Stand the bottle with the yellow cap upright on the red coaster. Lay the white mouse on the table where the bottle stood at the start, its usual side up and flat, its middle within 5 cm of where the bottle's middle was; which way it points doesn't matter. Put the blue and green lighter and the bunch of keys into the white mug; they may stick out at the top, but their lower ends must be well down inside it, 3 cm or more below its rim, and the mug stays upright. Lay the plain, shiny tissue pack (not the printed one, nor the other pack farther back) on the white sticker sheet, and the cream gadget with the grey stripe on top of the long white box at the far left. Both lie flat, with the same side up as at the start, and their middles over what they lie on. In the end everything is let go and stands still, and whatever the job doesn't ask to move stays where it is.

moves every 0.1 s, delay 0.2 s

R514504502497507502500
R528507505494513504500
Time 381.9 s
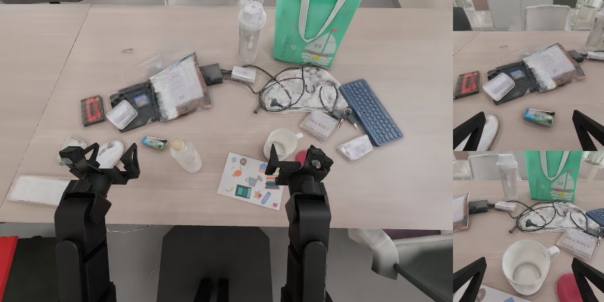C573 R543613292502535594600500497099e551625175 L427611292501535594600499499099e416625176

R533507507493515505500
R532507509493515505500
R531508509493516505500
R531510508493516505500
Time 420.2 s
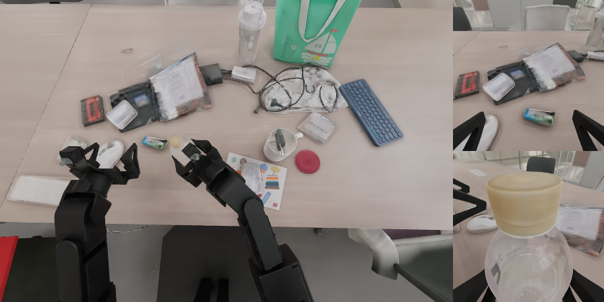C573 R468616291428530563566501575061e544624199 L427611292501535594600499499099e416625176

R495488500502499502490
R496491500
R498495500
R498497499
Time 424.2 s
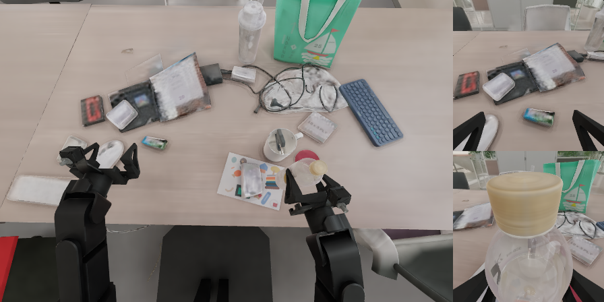C573 R546607277485523596599503515061e562619157 L427611292501535594600499499099e416625176

R537508511498508498490
R548506517498510497490
R535503512499507497490
R526505517499505497490
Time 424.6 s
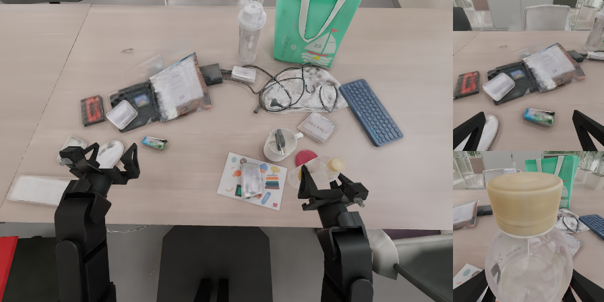C573 R557609279494525597600503505061e564619158 L427611292501535594600499499099e416625176

R524509525498505498490
R526507532499505498490
R521505522499504497490
R517516510498503497490
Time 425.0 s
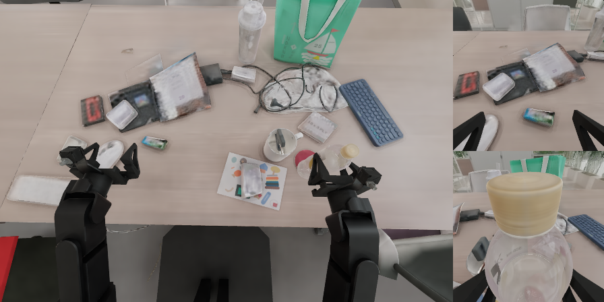C573 R565610287500525597600504499061e565620165 L427611292501535594600499499099e416625176

R512523505497502497490
R512526504496502497490
R510521503497501497490
R509517502498501497490
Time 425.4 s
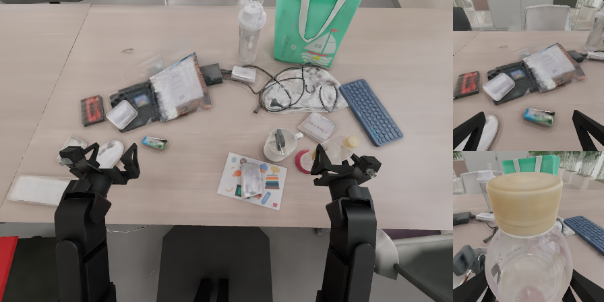C573 R568613292504524597600503495061e565620170 L427611292501535594600499499099e416625176

R508514502498501498490
R508514502498501498490
R507513502498501498490
R507513502498501498490
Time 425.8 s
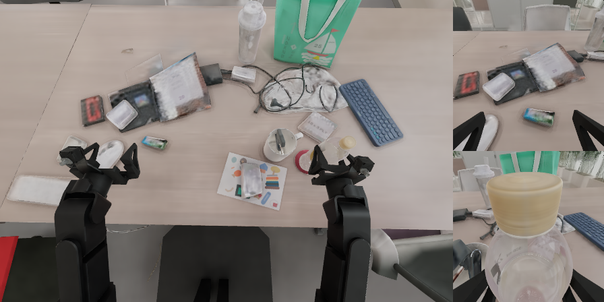C573 R569617293504524597600503495061e565620170 L427611292501535594600499499099e416625176

R508511502498501497490
R508508502498501497490
R507506501
R506504501
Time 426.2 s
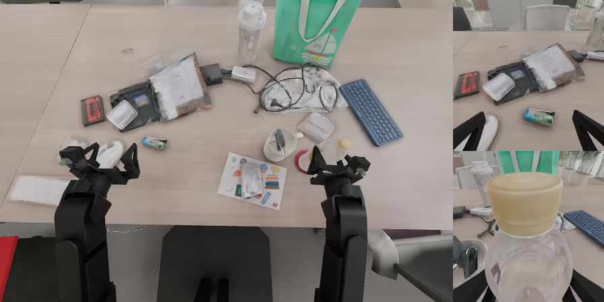C573 R570620293504525597600503495061e565620170 L427611292501535594600499499099e416625176

R506504501
R507504501
R507504501
R505503500
